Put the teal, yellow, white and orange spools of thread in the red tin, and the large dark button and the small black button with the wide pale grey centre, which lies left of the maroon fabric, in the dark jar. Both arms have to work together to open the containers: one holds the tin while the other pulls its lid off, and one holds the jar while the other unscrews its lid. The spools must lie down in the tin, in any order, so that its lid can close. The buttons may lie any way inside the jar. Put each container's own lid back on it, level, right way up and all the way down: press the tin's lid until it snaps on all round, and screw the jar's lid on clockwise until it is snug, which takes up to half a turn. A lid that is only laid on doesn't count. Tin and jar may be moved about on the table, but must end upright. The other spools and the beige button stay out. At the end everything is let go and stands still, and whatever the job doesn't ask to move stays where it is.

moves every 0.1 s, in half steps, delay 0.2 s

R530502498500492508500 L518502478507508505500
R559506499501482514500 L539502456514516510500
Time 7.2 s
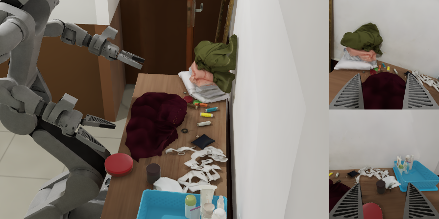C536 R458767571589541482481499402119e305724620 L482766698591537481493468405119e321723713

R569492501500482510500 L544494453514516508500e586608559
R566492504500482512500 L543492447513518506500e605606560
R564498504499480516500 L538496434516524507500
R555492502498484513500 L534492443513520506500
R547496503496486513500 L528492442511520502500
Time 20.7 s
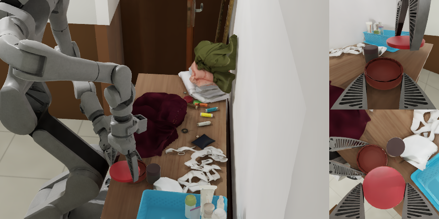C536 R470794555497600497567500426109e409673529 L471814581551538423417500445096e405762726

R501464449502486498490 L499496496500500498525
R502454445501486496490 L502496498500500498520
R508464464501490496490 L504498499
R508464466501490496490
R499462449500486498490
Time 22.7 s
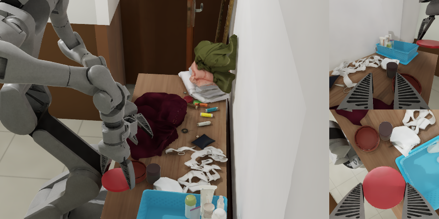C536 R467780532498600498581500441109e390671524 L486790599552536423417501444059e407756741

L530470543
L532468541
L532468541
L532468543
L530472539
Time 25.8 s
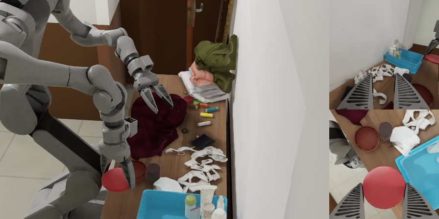C536 R467780532498600498581500441109e390671524 L504768615546535418414493449059e417744752

L483442408479508510500e565490466
L480442404482510514500e572484460
L478444404485510515500e577478457
L476448407487510517500e581470456
L478458413490508520500e583460454
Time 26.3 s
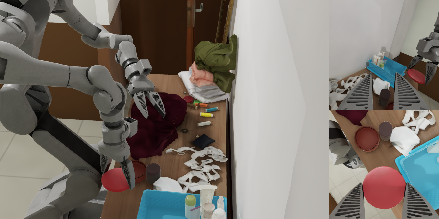C536 R467780532498600498581500441109e390671524 L495758591533527409412474460059e432742744

L481470420496506521500e583452452
L487486429502504522500e581442452
L493504440506502521500e578434451
L504522457514498522500e573424454
L518538476520492521500e566418453
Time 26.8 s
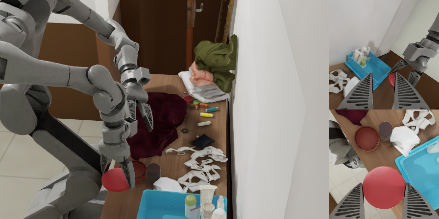C536 R467780532498600498581500441109e390671524 L484756570518531407418452468059e452731732

L533550494526488518500e561412456
L552562517532484516500e553406458
L570568540535480514500e546402461
L587570563536474509500e538400464
L604564586538468507500e529400468
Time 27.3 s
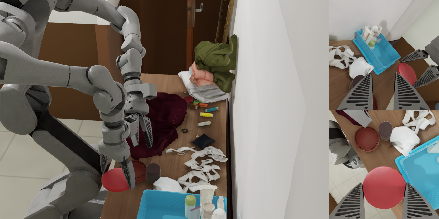C536 R467780532498600498581500441109e390671524 L486775569515556419433445450059e467711721

L618550606540466505500e521400470
L627536623539464501500e513404473
L629520637538460497500e508408476
L627502645534458496500e503412481
L621486646532460496500e497418484
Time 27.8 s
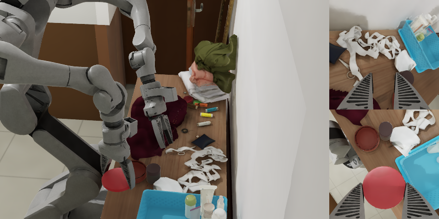C536 R467780532498600498581500441109e390671524 L509794597527583451458465416059e473687714

L613472646529462494500e493424487
L599462636525464493500e492432489
L584456625519466492500e491442494
L571456607515470493500e491450496
L555458587513476493500e491462494
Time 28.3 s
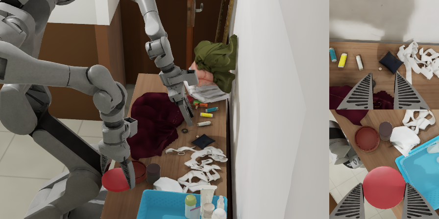C536 R467780532498600498581500441109e390671524 L534793635538591487489490401059e472670710

L540466562509482496500e493472495
L523478536506488497500e495484495
L511490516504496497500e498494498
L505496505
hold
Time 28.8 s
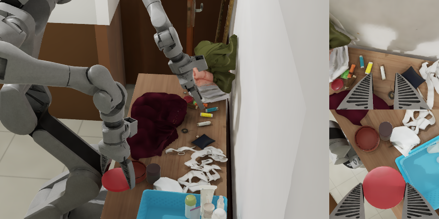C536 R467780532498600498581500441109e390671524 L544786651542591501506498400059e471662709

hold
hold
L501530504502500500469
L501560504500500500469
L498572502500500500488
L500548502
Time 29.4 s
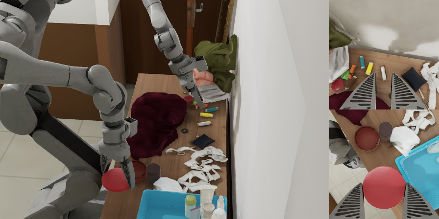C536 R467780532498600498581500441109e390671524 L544789652542591501506499400033e471663709

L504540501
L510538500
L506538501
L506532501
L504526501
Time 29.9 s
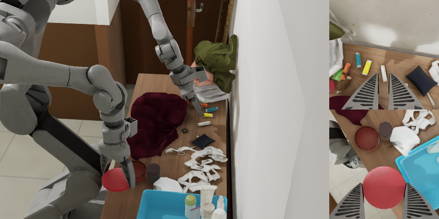C536 R467780532498600498581500441109e390671524 L545800652542591502506499400027e473670706

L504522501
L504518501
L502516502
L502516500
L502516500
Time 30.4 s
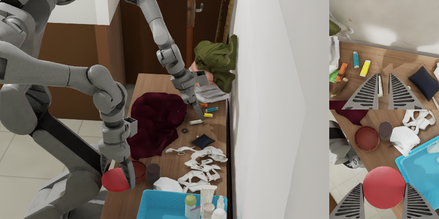C536 R467780532498600498581500441109e390671524 L546805652542591502506499400027e473674704

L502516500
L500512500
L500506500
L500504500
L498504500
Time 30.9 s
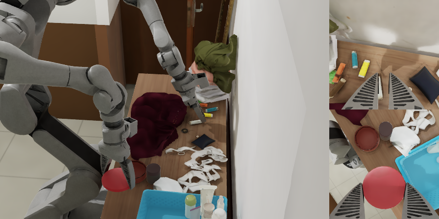C536 R467780532498600498581500441109e390671524 L547808652542591502507499400027e473676703

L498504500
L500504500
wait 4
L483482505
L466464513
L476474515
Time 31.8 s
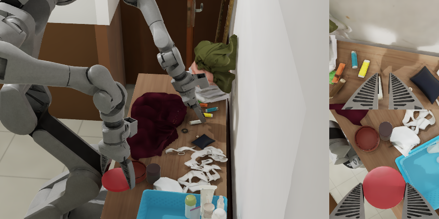C536 R467780532498600498581500441109e390671524 L546808652542591501506499400027e473675703

L490496512
L494506509
L496506509
L495506507
L495508507e499496494
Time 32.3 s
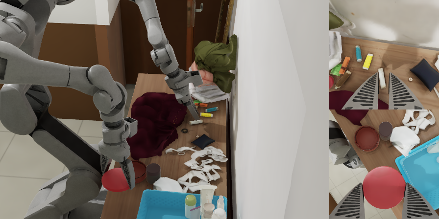C536 R467780532498600498581500441109e390671524 L540806654542591501505499400027e473672708

L495508505e499494494
L495500497
L498498498
hold
L502496500
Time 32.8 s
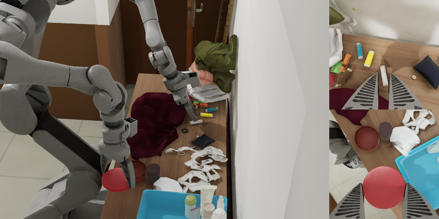C536 R467780532498600498581500441109e390671524 L538809656542591502505500400027e473673707

L502496500
L502496500
hold
hold
hold
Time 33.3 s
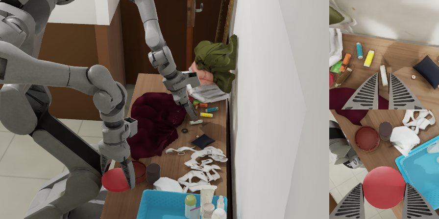C536 R467780532498600498581500441109e390671524 L538808655542591502505499400027e473673707

hold
L506512501
L513524502
L504528501
L494526501
L494518499
L498512498
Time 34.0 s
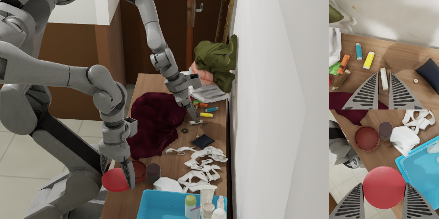C536 R467780532498600498581500441109e390671524 L540811656542591502507499400027e473675706

L500506498500502500480
L500504498500502500480
L500504500502502500494
hold
hold
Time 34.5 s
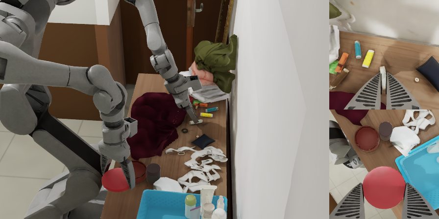C536 R467780532498600498581500441109e390671524 L540813656542591501507498400012e473676706

hold
L488470500500500500504
L478438500
L479402498
L479384496
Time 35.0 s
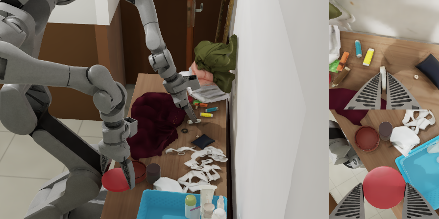C536 R467780532498600498581500441109e390671524 L537810656541591502505500400012e473674707

L491422498
L504468499
L502492502
L500496502
L502496502
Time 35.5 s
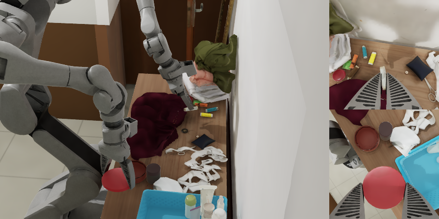C536 R467780532498600498581500441109e390671524 L534794655542591501505499400012e471663713

Le499492494
hold
L503496495
hold
hold
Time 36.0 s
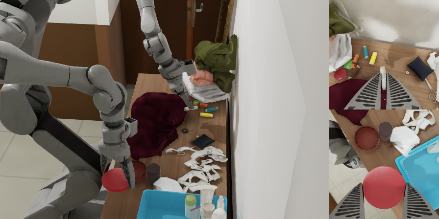C536 R467780532498600498581500441109e390671524 L534794656542591502506499400012e471662712

L498496470498510498500e500498488
L486490393497536494500e501494461
L453484303497572493500e499492429
L397488245497598493500e492490402
L332502243500610498500e483492389
L287514277506610501500e475496387
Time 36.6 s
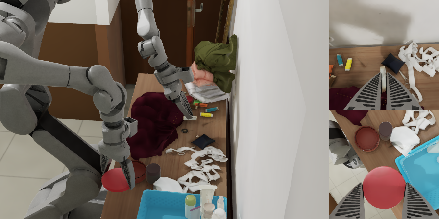C536 R467780532498600498581500441109e390671524 L528790627544588483472496404012e470661703

L281524340513598502500e470498396
L311530401514578501500e470502416
L375526454511548502500e478502447
L447516490506520501500e490502478
L490506502502506500500
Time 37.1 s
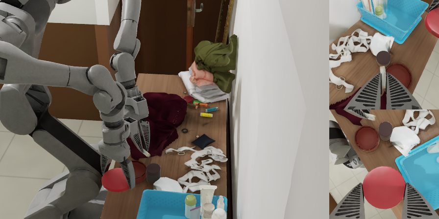C536 R467780532498600498581500441109e390671524 L483793583518590460411498455012e464659679

L501504504
L499504504
L499504504
L499504504
L499504504
L498504502
hold
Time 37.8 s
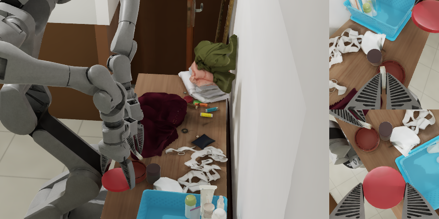C536 R467780532498600498581500441109e390671524 L479794582516590460408499460012e463660677

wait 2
L505528495
L512558486
L508568480
L501554484
L496542491
L499526494
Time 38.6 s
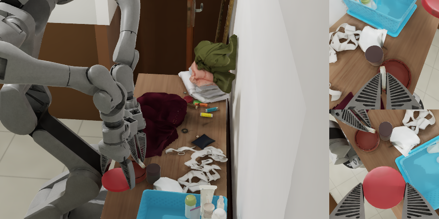C536 R467780532498600498581500441109e390671524 L481804581516591461408499460012e464667673

L499514494
L501504494
L501502494
L503500495500498500514
L503498495500500500509
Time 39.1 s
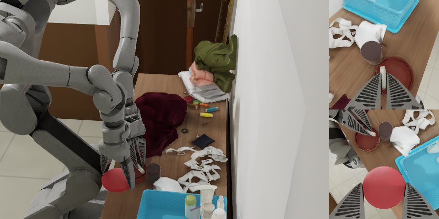C536 R467780532498600498581500441109e390671524 L480810580515591461408499460012e464671671

hold
hold
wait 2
L500482500
L500462500
L496426513500498500535
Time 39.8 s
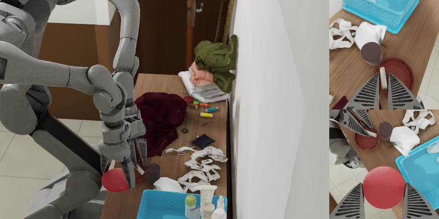C536 R467780532498600498581500441109e390671524 L481809579515591461408499461020e463670672

L493402530500498498535
L502434522500500498518
L510476510
L505496503
hold
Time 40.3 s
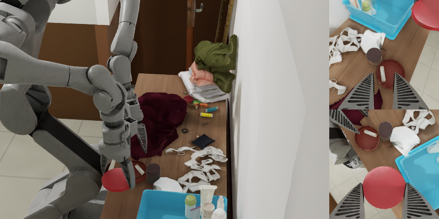C536 R467780532498600498581500441109e390671524 L479794582516591461408499460053e464660677

hold
L532496516500490500500e504498511
L613492560500464498500e516498540
L713488627497432496500e526498576
L776482701497408494500e530498608
L678484638497440494500e518498572
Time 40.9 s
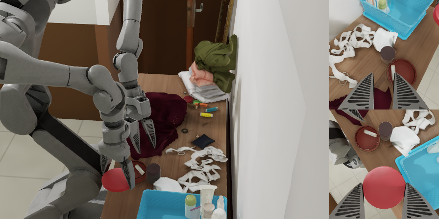C536 R467780532498600498581500441109e390671524 L493794592522591465416499445054e466660683

L665486677497434496500e513500581
L688494774498406500500e510504610
L636492703500434498500e505504580
L590496687498442498500e499504571
L573506718498434502500e496508578
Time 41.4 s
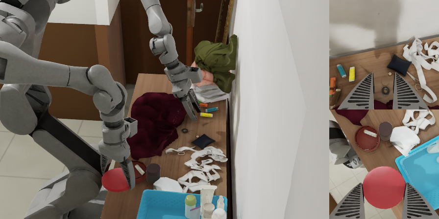C536 R467780532498600498581500441109e390671524 L541793643541590487470500405054e470660705

L557502685500448500500e494506564
L522496575500478500500e497502527
L509496517500494500500
L504498501
L496504503
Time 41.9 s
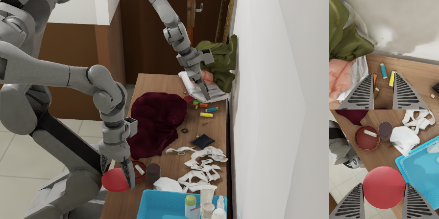C536 R467780532498600498581500441109e390671524 L554793678542591501506499400054e470661718

L496504501
L498504502
L498502502
hold
hold
L513522504500500500477
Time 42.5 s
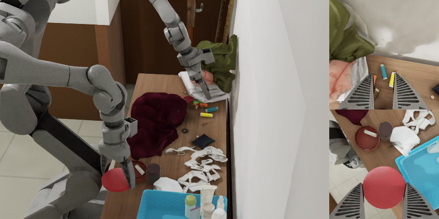C536 R467780532498600498581500441109e390671524 L554793678542591501506499400054e470662718

L524540508500500500477
L523544506500500500491
L513526502
L508522499e505526503
L512522498e505528503
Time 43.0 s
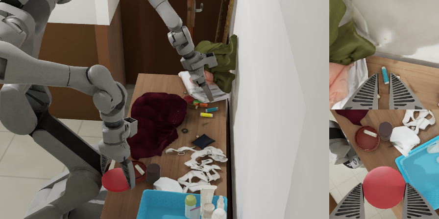C536 R467780532498600498581500441109e390671524 L557800680541591502508499400029e471666716

L506530511
L507524507
L508516499
L506512497
L506512497
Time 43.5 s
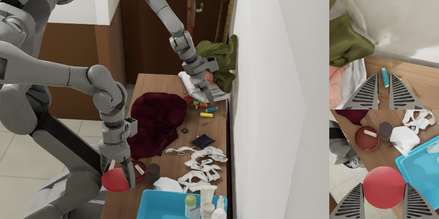C536 R467780532498600498581500441109e390671524 L559805680541591502508499400029e472672715

L507512497
L508510499
L506508499e501514506
L504504497e500510508
L500506508
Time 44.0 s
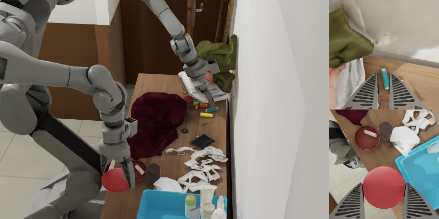C536 R467780532498600498581500441109e390671524 L560807679542591501507498400029e473674714

L503502506
L505500505
L503498504
hold
hold
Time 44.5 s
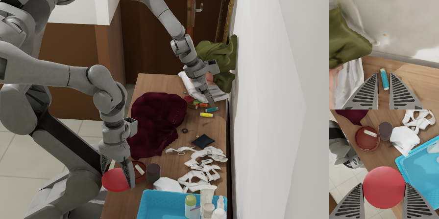C536 R467780532498600498581500441109e390671524 L560808679542591501507498400029e473675714

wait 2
L509512502
L515524503
L506528499
L497524496
L497514494
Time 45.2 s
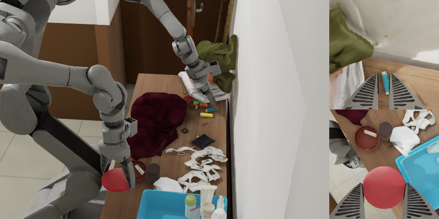C536 R467780532498600498581500441109e390671524 L562810681542591502507499400029e473677713

L499508496
L501504496500502500479
L499502496500502500479
L497504496500500500493
L497504496
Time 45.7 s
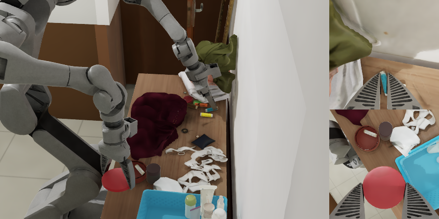C536 R467780532498600498581500441109e390671524 L562813680542591502507499400014e473679712

L497502496
L498502498
L489472498500500500504
L479438496
L479400498
L480382500
L492420500
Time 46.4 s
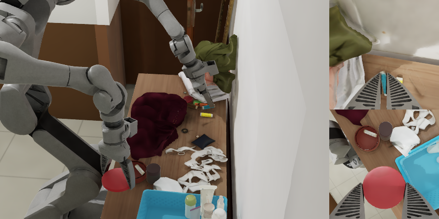C536 R467780532498600498581500441109e390671524 L558806679541591502505500400013e473674715

L506466499
L504490499
L504494499
L504494499
L504494499
